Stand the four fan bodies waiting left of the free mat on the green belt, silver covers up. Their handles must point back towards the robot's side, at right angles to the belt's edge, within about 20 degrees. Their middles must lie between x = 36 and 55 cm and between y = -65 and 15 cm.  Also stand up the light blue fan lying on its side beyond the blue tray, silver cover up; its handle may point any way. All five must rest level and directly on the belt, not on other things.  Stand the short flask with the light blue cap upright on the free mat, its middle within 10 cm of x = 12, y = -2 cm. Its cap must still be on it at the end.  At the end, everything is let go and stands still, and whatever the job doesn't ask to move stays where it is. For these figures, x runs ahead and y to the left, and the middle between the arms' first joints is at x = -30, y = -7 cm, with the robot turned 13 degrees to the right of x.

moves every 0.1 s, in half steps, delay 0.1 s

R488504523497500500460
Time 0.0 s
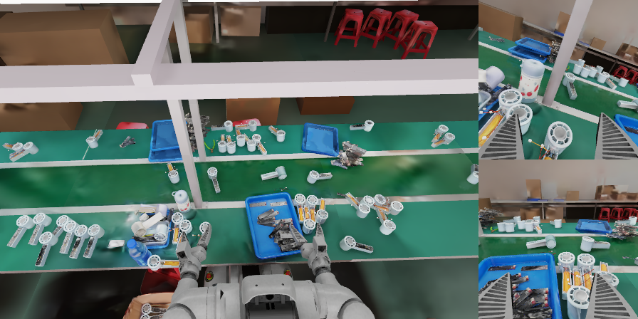C551 R579774375492535593600502507119e568734213 L456777369500537593594468513119e474731207

R476508547496498499460
R470506562497496498460
R469504567497498498479
R471504568496498499489
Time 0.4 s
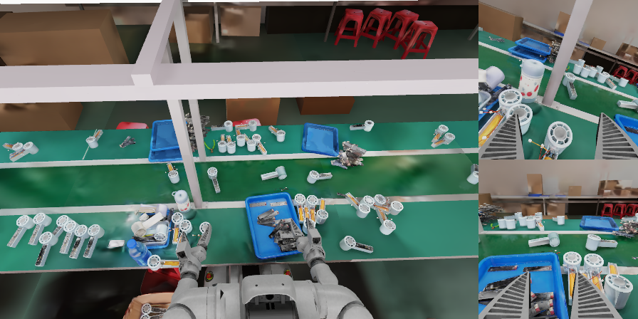C551 R574777384491539592600502508061e570746222 L456777369500537593594468513119e474731207

R472504566494496498500
R472502566495498497500
R472502566497498498500
R474504567497498498500
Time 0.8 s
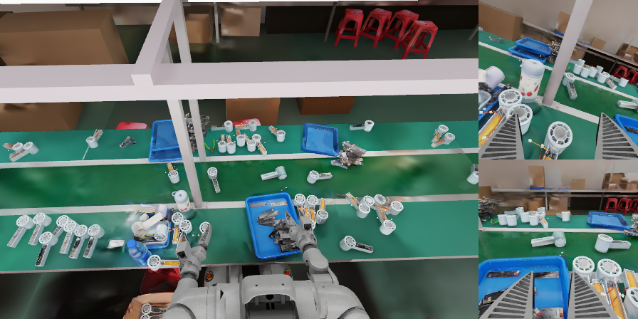C551 R568779396490543590599502510054e570762241 L456777369500537593594468513119e474731207

R474504567497498498500
R472504566
R473504565498500499500
R473508565496498499500
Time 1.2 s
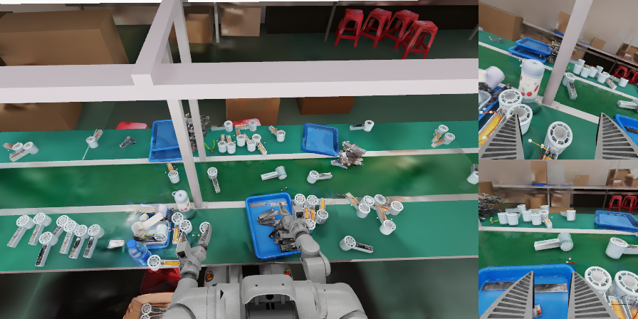C551 R562782408489546588599501512054e569770259 L456777369500537593594468513119e474731207

R472506566494498498500
R471504565
R472502566496500499500
R472506563
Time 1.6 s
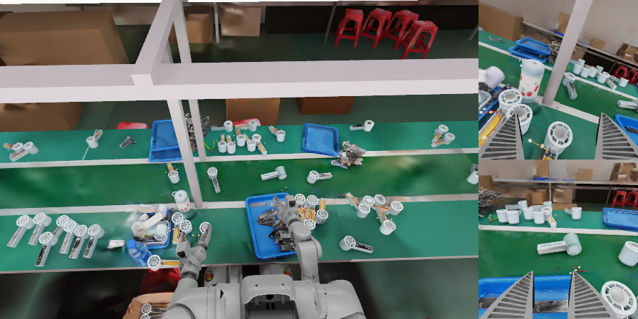C551 R556784421488550586599501513054e565773276 L456777369500537593594468513119e474731207

R471504565497498500500
R471506565496498499500
R469504564494498498500
R469504564494498498500
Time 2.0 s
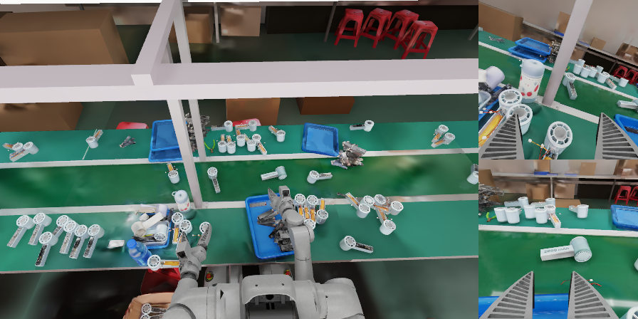C551 R550787433488553584599501514054e562772290 L456777369500537593594468513119e474731207

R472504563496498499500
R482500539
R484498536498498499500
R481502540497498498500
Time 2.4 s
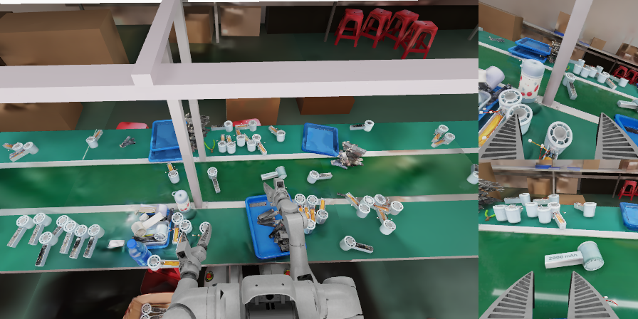C551 R546789443487556582599501515054e559769302 L456777369500537593594468513119e474731207

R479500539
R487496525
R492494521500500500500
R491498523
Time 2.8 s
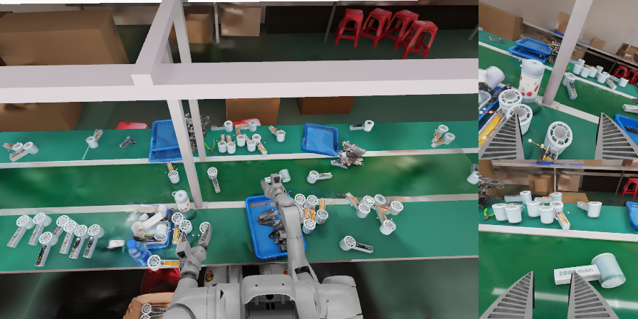C551 R542790448487558580599501516054e557767308 L456777369500537593594468513119e474731207

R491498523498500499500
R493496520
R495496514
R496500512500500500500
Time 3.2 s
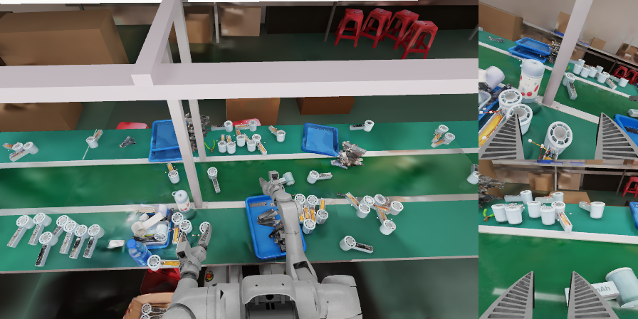C551 R541791452486559580599501516054e556765311 L456777369500537593594468513119e474731207

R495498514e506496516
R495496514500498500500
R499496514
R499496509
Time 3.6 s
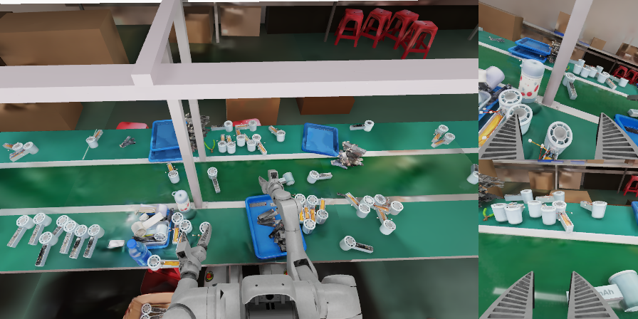C551 R540791454486559579599500517054e557765313 L456777369500537593594468513119e474731207

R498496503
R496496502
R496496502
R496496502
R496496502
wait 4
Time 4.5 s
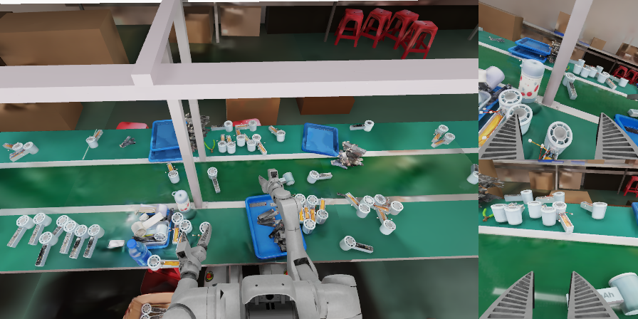C551 R540791455486559579599500517054e558764315 L456777369500537593594468513119e474731207

R527502497493498500500
R555504495491496499500
R551502497491498496500
R560502496486500492500e643484565
R582504495483498490500e654468574
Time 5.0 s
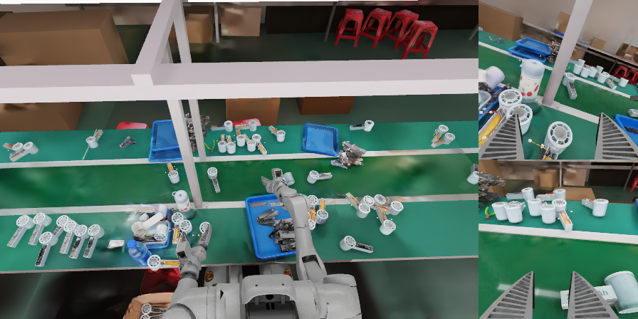C551 R543791454482562577598503521054e569764319 L456777369500537593594468513119e474731207

R610502495479498488500e661454571
R628500496479498488500e655442565
R638498500479498488500e642434555
R634494505484500488500e617432542
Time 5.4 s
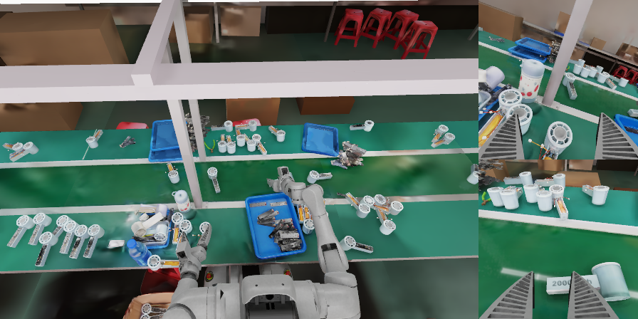C551 R554793451480571567597503525054e590758329 L456777369500537593594468513119e474731207

R613492507487500491500
R590498501487496493500
R582504495486494492500
R582506495483494493500
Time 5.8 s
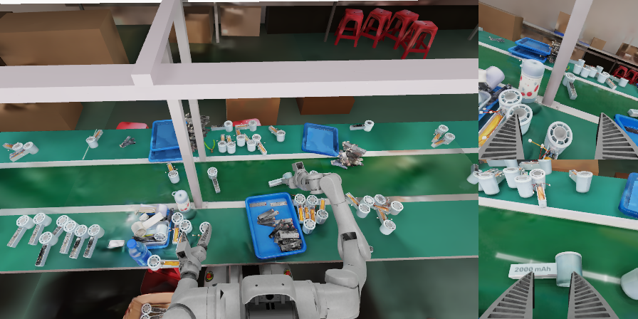C551 R573793451481579559596502528054e608747335 L456777369500537593594468513119e474731207

R574516499487498493500e556442511
R569524503494500495500
R542538503
R526550501
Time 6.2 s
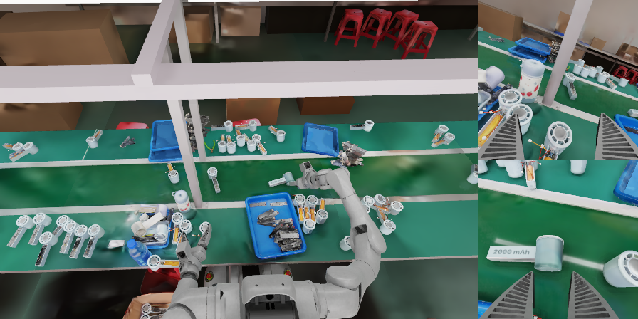C551 R584798450481584551595502531054e618738336 L456777369500537593594468513119e474731207

R509558501
R504558505e507500493
R501534526503500500500e506490502
R510498551510502500500
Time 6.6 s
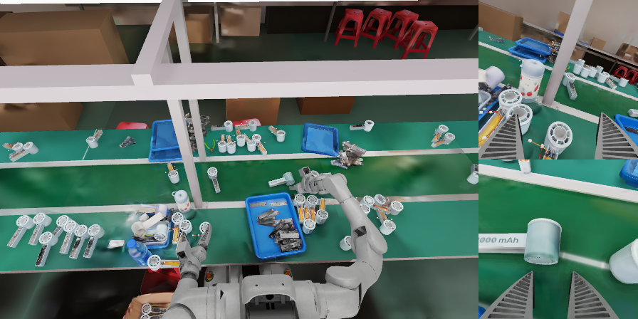C551 R585810451482584551595502531054e619739334 L456777369500537593594468513119e474731207

R505492558515502503500
R495496555516500504500
R491500550516500504500
R485504546516500504500
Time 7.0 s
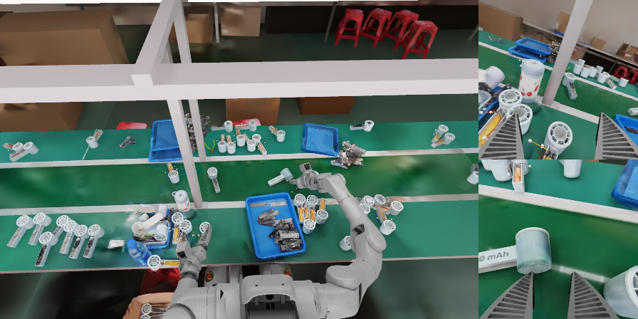C551 R585808462480578559595501531054e618739335 L456777369500537593594468513119e474731207

R478506544516500504500
R474508540516500504500
R470508535514500505500
R469508529514500505500
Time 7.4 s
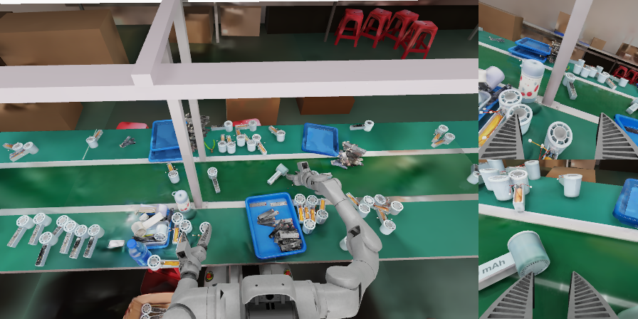C551 R581807472478569569595501530054e616742334 L456777369500537593594468513119e474731207

R480496520510500503500
R491490509509500501500
R507466500506506499500
R522446494503512500500
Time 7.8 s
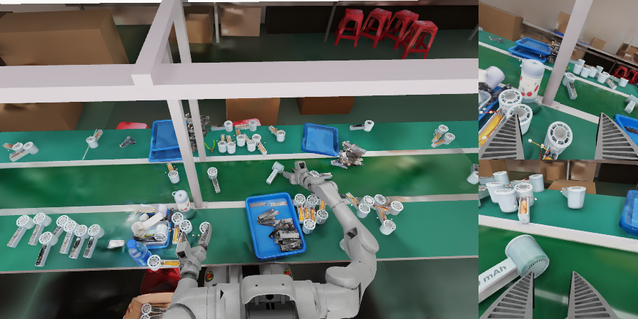C551 R577805476476563574596501530054e614744333 L456777369500537593594468513119e474731207

R510444485501522498500
R500450483502530497500
R460474474503530500500e441548492
R438494470503530500500e417560492
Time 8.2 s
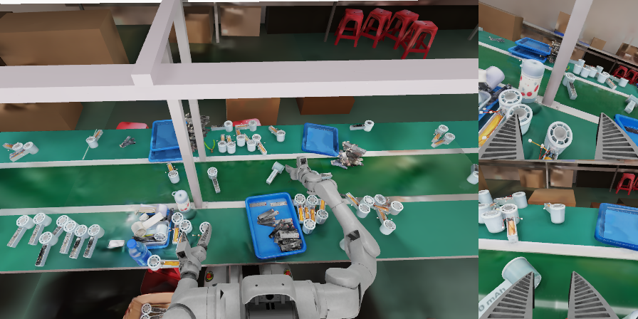C551 R580791476491560580599500511054e612746332 L456777369500537593594468513119e474731207

R416516462499526502500
R418510466500526503500
R430500474503524502500
R438502477503520502500
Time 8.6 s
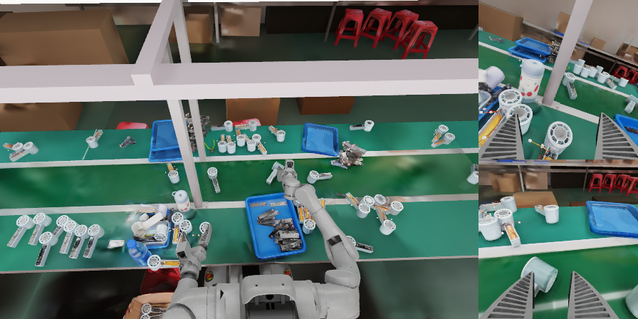C551 R567791470508559580600500490054e595756331 L456777369500537593594468513119e474731207

R453500483502516501500e367534473
R461512482499508502500
R450524477496504502500
R473510486500508500500
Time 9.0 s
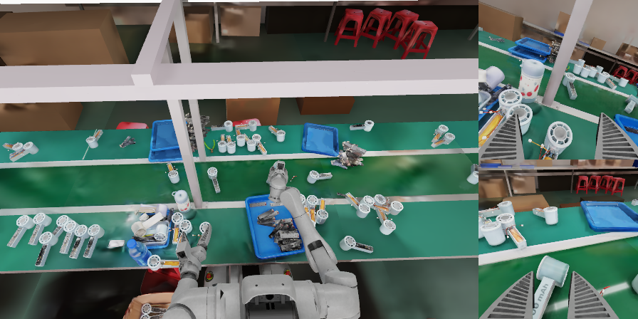C551 R560789468516557581598501480054e576761328 L456777369500537593594468513119e474731207

R473508486499508502500
R481508489498506499500
R483510490498504499500
R490508490498506499500
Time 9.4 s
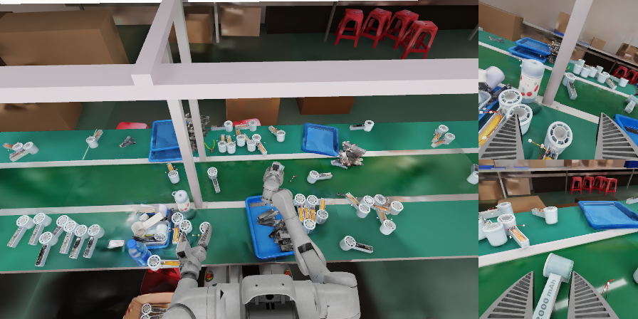C551 R555790467520556580597501475054e565761325 L456777369500537593594468513119e474731207

R493506490498506499500e452496485
R485506490499504502500
R481510489499502502500
R495506494
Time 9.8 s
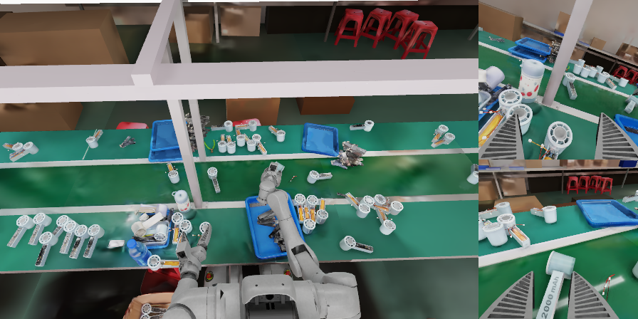C551 R553790466523556580596502472054e558760323 L456777369500537593594468513119e474731207

R501504496e480496493
R504504498e482496494
R496508495
R501506496
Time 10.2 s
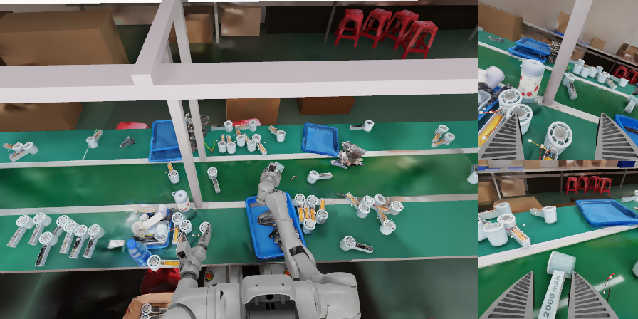C551 R552790466523556580596502471054e556760323 L456777369500537593594468513119e474731207

R505506496
R505504496
R504502498
hold
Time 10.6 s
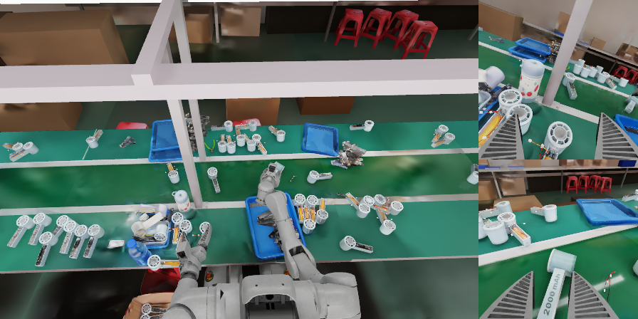C551 R552791465523556579596501471054e556760322 L456777369500537593594468513119e474731207

hold
hold
hold
hold
R500522507490500503517
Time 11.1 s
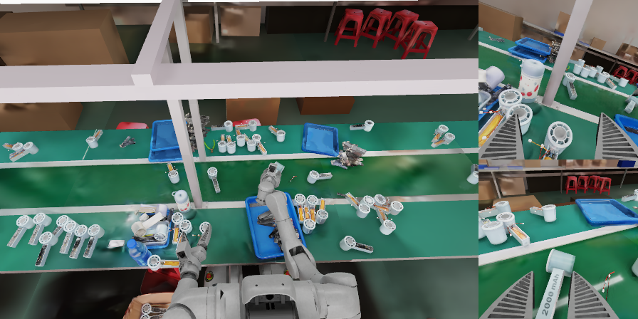C551 R553791465524556579596501471054e556759323 L456777369500537593594468513119e474731207

R501544516482500504517
R492524514489500505510
R491514513e473482507
R493526513498500503500e474488501
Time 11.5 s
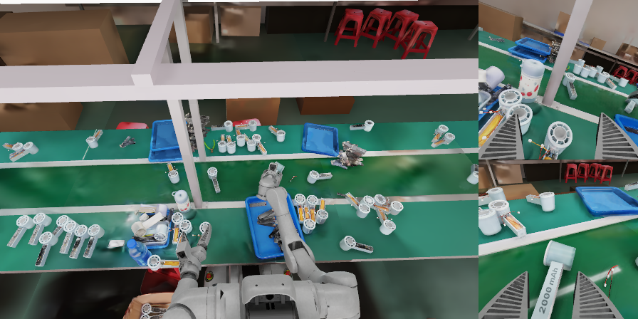C551 R554797467524562575595500470071e554756327 L456777369500537593594468513119e474731207

R484526501
R494516505
R500514510
R501516508
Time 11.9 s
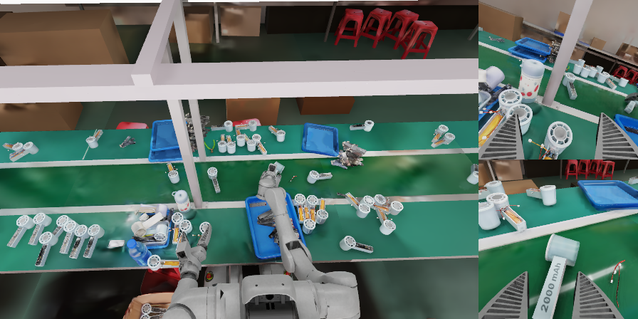C551 R553802468522564573595501470071e551755327 L456777369500537593594468513119e474731207

R500506507
R500506507e490498497
R500506507e490496497
R492510504
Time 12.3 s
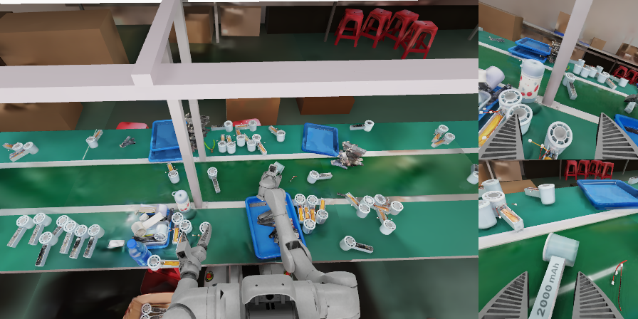C551 R554804469523564574595500470071e551755327 L456777369500537593594468513119e474731207

R498510503
R499510504
R501510506
R499506504
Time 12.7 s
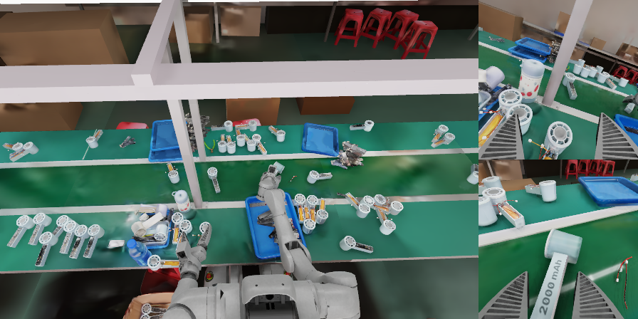C551 R553807469522564573595501470071e551755327 L456777369500537593594468513119e474731207

hold
R499496504
R499496504
R499496504
hold
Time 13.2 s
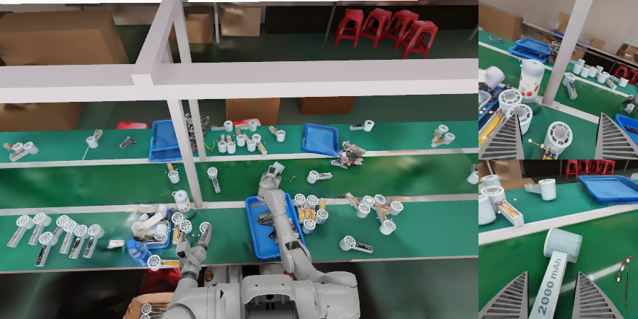C551 R554808469522564573595501470071e551755327 L456777369500537593594468513119e474731207

hold
hold
R500498500501500498492
R500498500501500498492
R500500500500500500484
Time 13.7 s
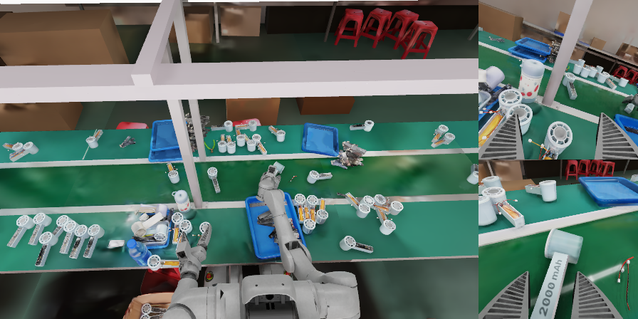C551 R553807470523564574595501470065e551755327 L456777369500537593594468513119e474731207

R501500498500500500484
R501502498500500500484
R500502500500500500484
R498502499500500500484
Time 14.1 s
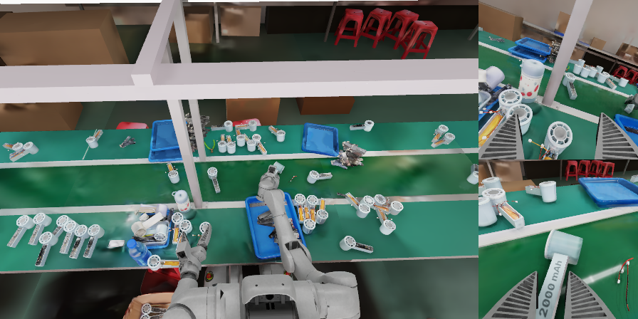C551 R553807470523563574595501470039e551755327 L456777369500537593594468513119e474731207

R498502499500500500484
R498502499500500500484
R498502499500500500484
R498502499500500500492
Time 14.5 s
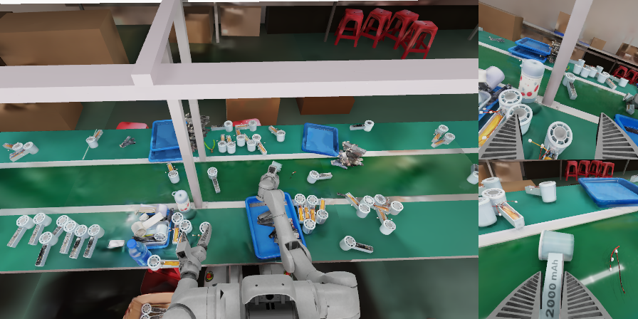C551 R554807470523563574595501470030e551755327 L456777369500537593594468513119e474731207

R498502499500500500492
R500476500500500500492
R500452500
R499436502
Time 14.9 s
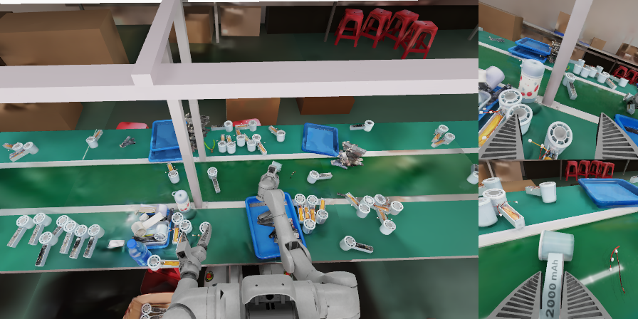C551 R554805469523563574595500470030e550755327 L456777369500537593594468513119e474731207

R498428503
R498454503
R499480504
R500492503
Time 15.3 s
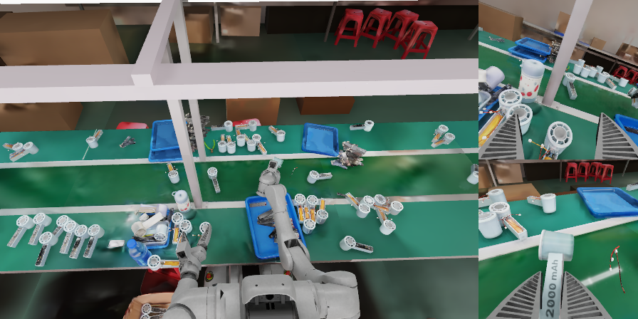C551 R553796469523563574595500470030e549753328 L456777369500537593594468513119e474731207

R500492503
R500492503
R500494503
R500496503
hold
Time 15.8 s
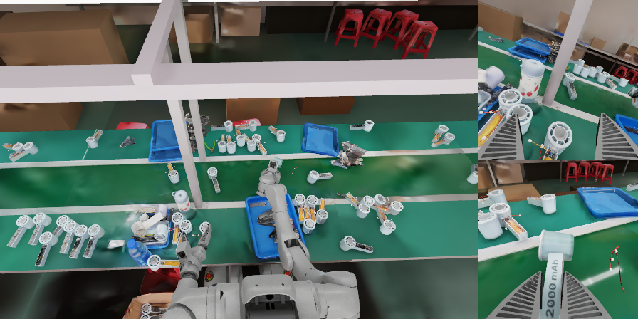C551 R553795469523563574595501470030e549752328 L456777369500537593594468513119e474731207

hold
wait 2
R512500504501502516490
R523498509505504531490
R527498510506506536490
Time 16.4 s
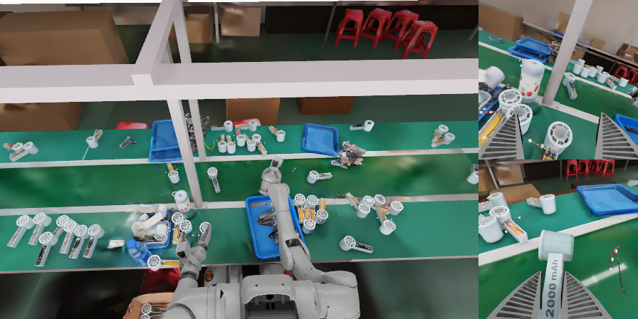C551 R555794470518564574595509469030e550753329 L456777369500537593594468513119e474731207

R527502507506508536490
R524500508506508536490
R521500508506506536490
R526498511508506537490
